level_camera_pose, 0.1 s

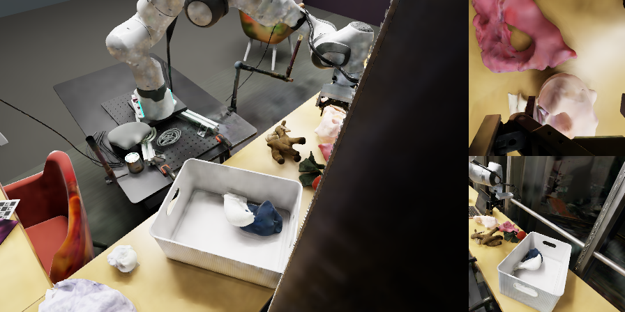R 382 667 802, 2 100 -1, -90 2 44, 86. Camera 827, 0 74 67, 100 0 0
R596667451502600499410502544086

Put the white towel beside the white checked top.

R574662439503600500408503540085
